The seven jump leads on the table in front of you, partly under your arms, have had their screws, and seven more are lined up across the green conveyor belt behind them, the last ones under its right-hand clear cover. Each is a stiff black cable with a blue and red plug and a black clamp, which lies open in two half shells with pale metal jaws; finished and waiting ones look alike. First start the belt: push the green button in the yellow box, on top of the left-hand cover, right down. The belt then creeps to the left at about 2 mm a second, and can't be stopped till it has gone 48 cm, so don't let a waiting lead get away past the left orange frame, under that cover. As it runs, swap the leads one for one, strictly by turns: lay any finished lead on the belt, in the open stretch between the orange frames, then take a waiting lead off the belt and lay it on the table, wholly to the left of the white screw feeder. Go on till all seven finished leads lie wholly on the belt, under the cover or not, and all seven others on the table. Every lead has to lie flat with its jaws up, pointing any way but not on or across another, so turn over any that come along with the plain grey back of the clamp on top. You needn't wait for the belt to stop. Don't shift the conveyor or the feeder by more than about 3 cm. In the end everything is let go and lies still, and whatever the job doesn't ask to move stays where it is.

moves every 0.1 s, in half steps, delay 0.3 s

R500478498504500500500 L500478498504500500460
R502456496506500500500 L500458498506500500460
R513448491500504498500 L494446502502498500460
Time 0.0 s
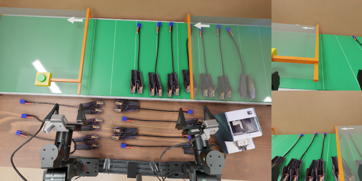C576 R561662277489501599599509511095 L441667281501510599600492500095

R523434485498506498500 L491434509498496500460
R541430479490510497500 L479450519488490499460
R547436477484510493500 L470468526480484499475
R553436475475510492471 L458482533474480498493
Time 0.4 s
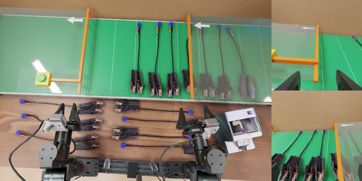C576 R564661276492508599599510507095 L441664282501512599600491500025

R554436473473508490471 L450486537470476496500
R557434474473504488486 L446482539470474496500
R555434477471502486500 L446478539470474496500
R555434479471498484500 L444478540472474496500
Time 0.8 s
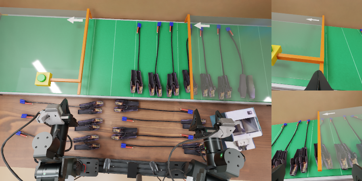C576 R578658270508533594598513487067 L435666287493535594599491510000

R561432478471500482500 L444478540472472496500
R543440487485496479500 L458476529484480497500
R542444491489496477500 L458478531484480497500
R541448487485498481500 L454482533480478495500
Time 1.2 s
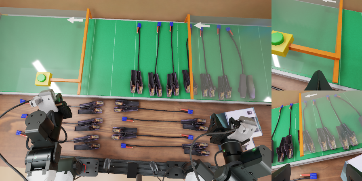C576 R588654266512554583597513478067 L429668292486554583597492522000

R543448487485500483500 L447484543474476494500
R541450489487502481500 L443486544472474494500
R529454490493500480500 L443488546473474492500
R522456493497500482500 L443490548473474492500
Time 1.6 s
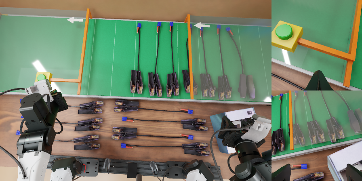C576 R594650263513563576597509476067 L423671296481570569594494532000

R514464495501500484500 L443494548473474492500
R510468497503500486500 L443494550473476492500
R508472499503500488500 L441490550473476490500
R506472500503500490500 L441486550473476488500
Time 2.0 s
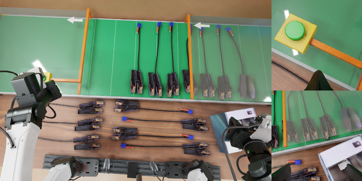C576 R597648262516566573597504475067 L416674301479585549590497544000

R506470500503500490500 L443474552473478488500
R506470500505500490500 L445466554473478486500
R504478500503498492500 L457496549485482491500
R502488500 L466530540496486494500
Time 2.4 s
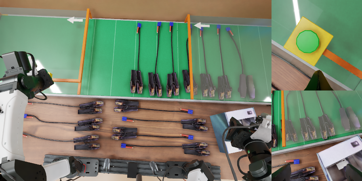C576 R597647262517566573597503475067 L409675306483595525584501554000

R500492502 L483548519498492496500
L487546517
L494544504500496498500
L498548494494498496500
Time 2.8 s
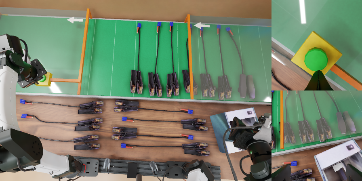C576 R598644262519565574597500475067 L403678312485598515580503560000

L499548490490498495500
L499548488488498493500
L501548486488498493500
L501546486488498493500
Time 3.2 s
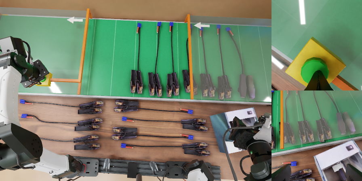C576 R598644262519565574597500475067 L403682312485598515580503560000

L503552484486498493500
L505558482485498491500
L505562480483498491500
L506568476481498489500
L506572474479498489500
L506572474479498489500
L508572475479498489500
L506572476479498489500
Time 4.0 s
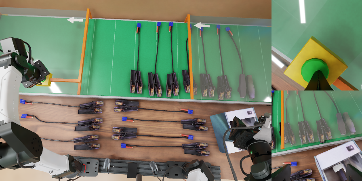C576 R598644262519565574597500476067 L403683312486598514580503560000

L506572476479498489500
L506572476479498489500
L506572476479498489500
L506572476479498489500
L506572476479498489500
L503524490492498495500
L498476504504500502500
L497442508508500503500
L495406512514498505500
L496420492516490505500
L500450462514482505500
L504478444506480502500
L502502436506474504526
L496514432506470506526
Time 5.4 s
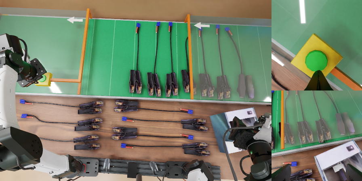C576 R598644262519565574597500476067 L404675309485598515579502562000

L495516420506466508516
L491512420509462509500
L491514420509462509500
L491516420507462510500
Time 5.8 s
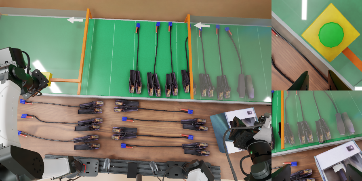C576 R598644262519565574597500476067 L407679297484598513571502570025

L491518420507462510500
L491518420507462510500
L491518420507462510500
L491518420507462512500
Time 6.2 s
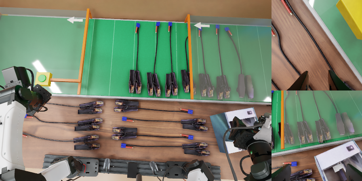C576 R598644262519565574597500476067 L408683283480597512558502581025

L491520420505462512500
L491520420505462512500
L491520422505462512500
L491520420507462512500
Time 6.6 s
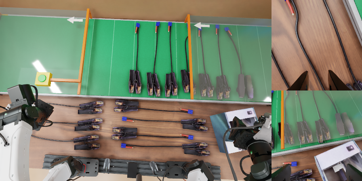C576 R598644262519565574597500476067 L409688269476597509543503590025

L491518424505464512500
L491510448503472512500
L491514456501478510500
L491520458501480508500
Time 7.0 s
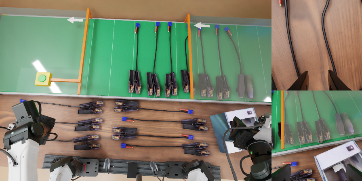C576 R598644262519565574597500476067 L410692256471596507527502596025

L491522458501482508500
L490516469501486508500
L489516479501490508500
L487516487500494506500
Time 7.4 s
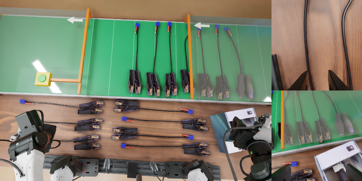C576 R598644262519565574597500476067 L411696249469595504518502598025

L489516491500494506500
L490514493500496506500
L490512493500498506500
L490510493500498506500
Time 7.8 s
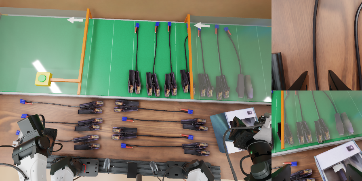C576 R598644262519565574597500476067 L410699246468595503514502599025

L490510495
L490506495
L492502497
L492498499
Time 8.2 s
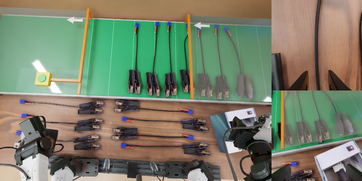C576 R598644262519565574597500476067 L410701246468595503513501599025

L492498499
L490498499
L490498499
L492498499
L494498498
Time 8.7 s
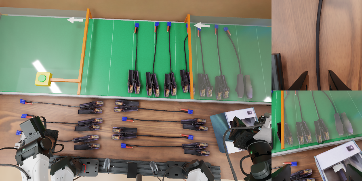C576 R598644262519565574597500476067 L410702245468595503513501599025

L496498498
hold
hold
hold
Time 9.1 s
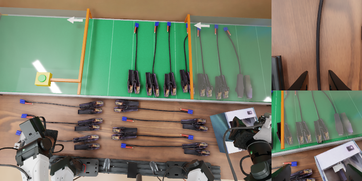C576 R598644262519565574597500476067 L409702245466594503513502599025

hold
L500518500
L500532500
L504532496
L504528496
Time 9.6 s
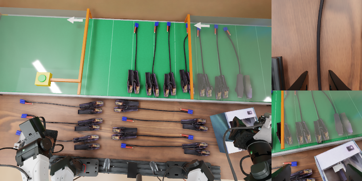C576 R598644262519565574597500476067 L409702246465594504513501599025

L502524498
L502524498
L504522496
L502520496
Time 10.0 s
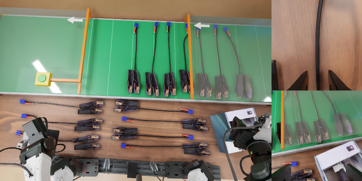C576 R598644262519565574597500476067 L409707246465594504513501599025

L502520496
L504518498
L504514498
L504512498
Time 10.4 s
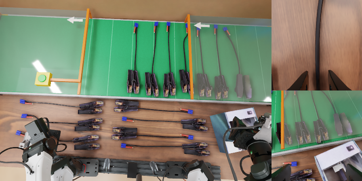C576 R598644262519565574597500476067 L408710245465594504513501599025

L502508500
L504506498
L504502498
L502502500
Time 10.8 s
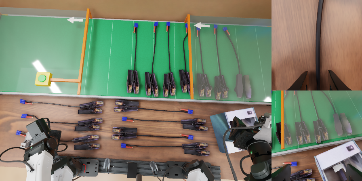C576 R598644262519565574597500476067 L409712245465594503513501599025

hold
L502502500498498498475
L500500500498498500475
L496492506502500502493
L491486513506498504495
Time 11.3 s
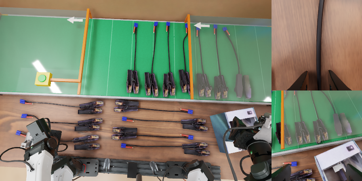C576 R598644262519565574597500476067 L409712245466594502513502599007

L489472519508498505495
L488460525512498507495
L488440525512500507495
L489426523510500505495
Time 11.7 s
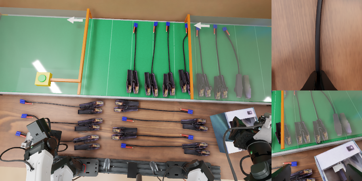C576 R598644262519565574597500476067 L409712245465594503513502599006

L500408528508502505495
L508398534508506503495
L519390551508512505495
L528388562506518506495
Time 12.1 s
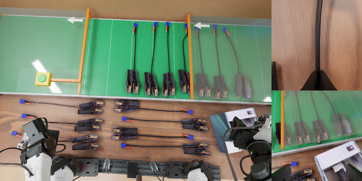C576 R598644262519565574597500476067 L409702246465594503515502599006

L535390576506522508495
L537394584509522509495
L539414582508520507495
L537432578510520507495
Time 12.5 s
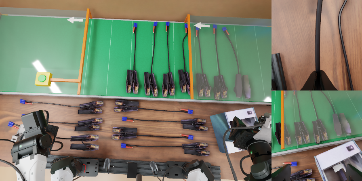C576 R598644262519565574597500476067 L414687253464593507528503596006

L536446570508520505495
L538456570506522504495
L541460576504524504495
L543466575504526504495
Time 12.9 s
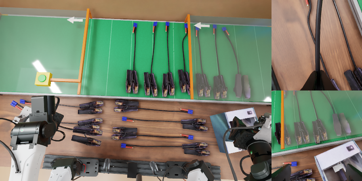C576 R598644262519565574597500476067 L421677266462591515542503591006

L543470579506530504495
L545472583508532503495
L545476585506534502495
L547480585504534502495
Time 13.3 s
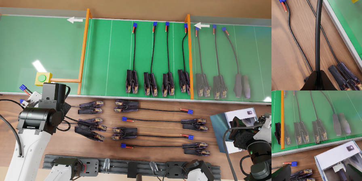C576 R598644262519565574597500476067 L427674277463591520554504584006

L549484585504536502495
L551486583504538500495
L553490583502538498495
L555494585502538498495
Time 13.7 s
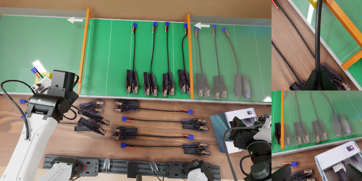C576 R598644262519565574597500476067 L434672290465590527567504574006

L559498584502540496495
L559502582500540496495
L561504582500540496495
L563506584500542496495
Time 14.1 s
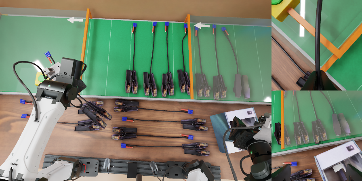C576 R598644262519565574597500476067 L440674303469589533578504562006

L563510582500542494495
L563512582500540494495
L563512580500540494495
L552504557500532494495
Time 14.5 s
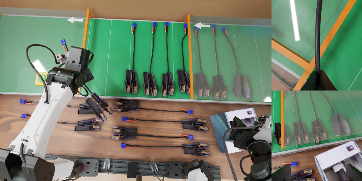C576 R598644262519565574597500476067 L447677316476590536588505547006

L552504557500532494495
L556504569502534494495
L563512580500538494495
L554510557500530494495
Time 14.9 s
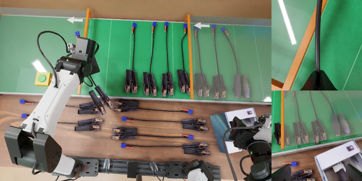C576 R598644262519565574597500476067 L452681325482591537594505534006

L554508557500532494495
L558504566500534494495
L565510578498538494495
L567524572492540495495
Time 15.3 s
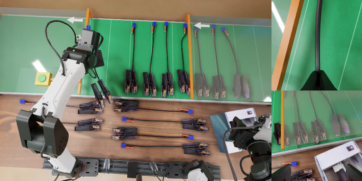C576 R598644262519565574597500476067 L458684335487592538598505521006

L569530570490540495495
L566526568492540493495
L553514547496530492495
L542520527499524492495
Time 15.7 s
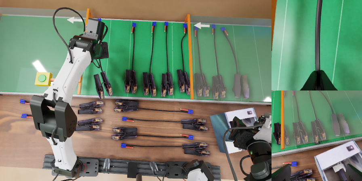C576 R598644262519565574597500476067 L464688348493593536600505505006

L535526518500518494495
L533532518500514494495
L531534516500512494495
L531528512502510494495
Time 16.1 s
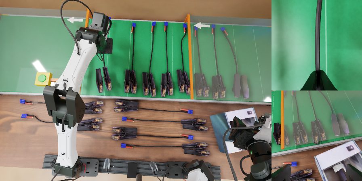C576 R598644262519565574597500476067 L468693354497594534600505494006

L529518508502508494495
L526520500500508494495
L524528496498508494495
L522532493496508494495
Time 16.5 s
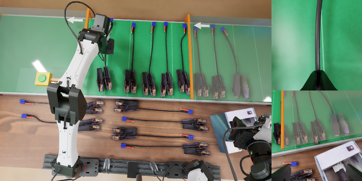C576 R598644262519565574597500476067 L469697356498594535600505492006

L522530493496506494495
L520528493496506494495
L520522493496506494495
L520518493496506496495
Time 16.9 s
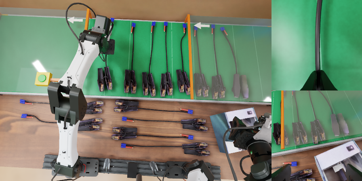C576 R598644262519565574597500476067 L470699356499593536600505491006

L520514495496506496495
L520514495496506496495
L520514495496506494495
L520514497496506494495
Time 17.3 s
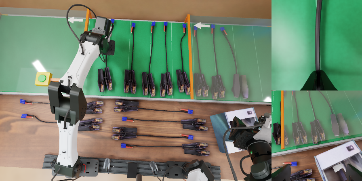C576 R598644262519565574597500476067 L470700356499593536600505491006

L518512497498504496495
L514506499
L508498499
L504498502
hold
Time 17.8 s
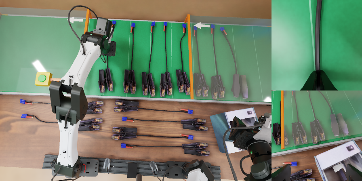C576 R598644262519565574597500476067 L472702355501594534599503489006

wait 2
L498494504502500500521
L501488508504500500521
L501478512506500498514
L501466516506500498500
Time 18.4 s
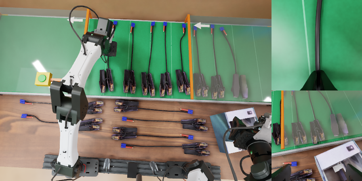C576 R598644262519565574597500476067 L472702355502594534599502489011

L501442516508500498500
L499424510508500499500
L502408496508498499500
L507388486508498499500
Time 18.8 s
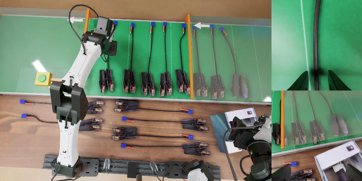C576 R598644262519565574597500476067 L473699357503593536599501489025

L522406463506494500539
L537418450510490497539
L538440435506488498518
L538456429502484500500
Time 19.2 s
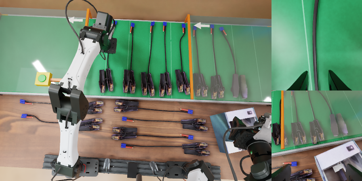C576 R598644262519565574597500476067 L474692354503594533599502488046

L534468430502482502500
L526470438502480502500
L528466438504480502500
L526460440506480502500
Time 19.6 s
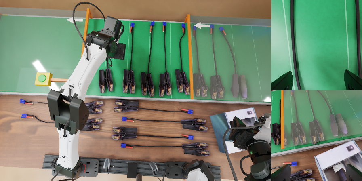C576 R598644262519565574597500476067 L483689342503595531599501489063

L524460442508480501500
L512458465508482499500
L504470474508484499500
L498480476508484501500
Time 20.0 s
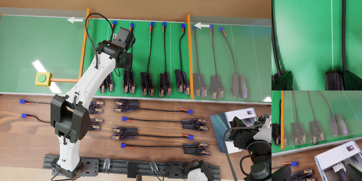C576 R598644262519565574597500476067 L491690331500596528600502494063

L500484474508486501500
L503478480508488501500
L495476488508490501500
L488478499510492501500
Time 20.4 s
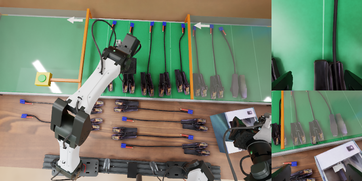C576 R598644262519565574597500476067 L494692326499596527600502498063

L486480501510492501500
L486482499510492501500
L486478499508494501500
L488478499508494501500
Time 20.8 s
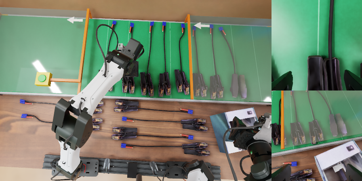C576 R598644262519565574597500476067 L495694325498596527600502499063

L488478501508494501500
L488476501508494501500
L488474501508494501500
L488474501508494501500
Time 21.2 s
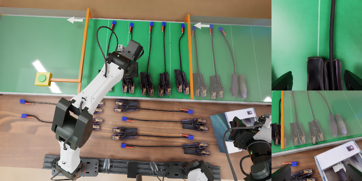C576 R598644262519565574597500476067 L495696325498596527600502500063

L488474501508494501500
L488472501508494501500
L488472501508494501500
L490472501508496499500
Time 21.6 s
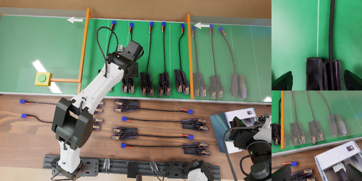C576 R598644262519565574597500476067 L495696325498596527600502500063

L494478502506496500500
L496488502
hold
hold
